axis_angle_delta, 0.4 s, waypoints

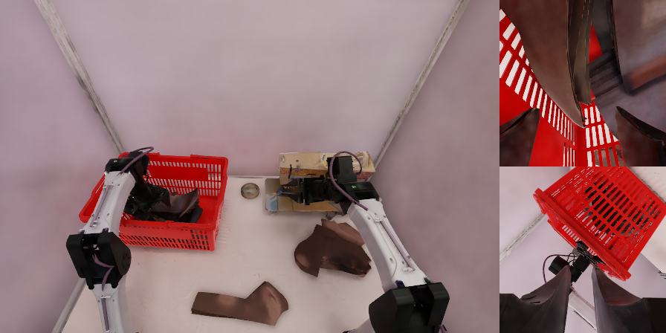R 405 -155 295, 56 55 -62, -73 -2 -68, 20. L 422 294 161, 10 2 -99, 91 -42 8, 72. Camera -68 -22 878, 71 -2 -71, -3 -100 0

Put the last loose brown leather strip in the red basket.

right position: 0.0 0.0 0.0; gripper: 2.0
left position: 1.9 -0.4 8.8; rotation: 0.03 -0.99 -0.10 18.8; gripper: 7.1
